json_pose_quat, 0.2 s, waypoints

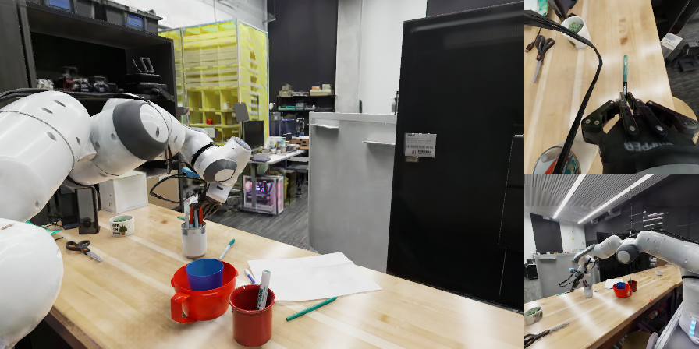R 731 379 53, -5 57 -82, 98 -11 -14, 10. Camera -38 -386 442, 82 53 -21, 54 -84 -1
{"arm": {"position": [0.731, 0.379, 0.053], "rotation": [0.244, -0.726, -0.619, -0.171], "gripper": 0.010}}

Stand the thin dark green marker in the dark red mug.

{"arm": {"position": [0.719, 0.376, 0.162], "rotation": [0.259, -0.728, -0.612, -0.172], "gripper": 0.000}}
